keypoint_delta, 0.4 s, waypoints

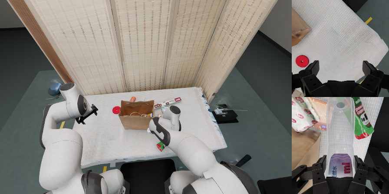R 85 962 416, -25 97 1, 17 5 -98, 51. L -395 792 435, 0 100 0, -68 0 -73, 85. Camera 1165, -1 79 62, 100 1 0

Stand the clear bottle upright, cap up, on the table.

R413516484423463442404453520 L500500500503500503497500497
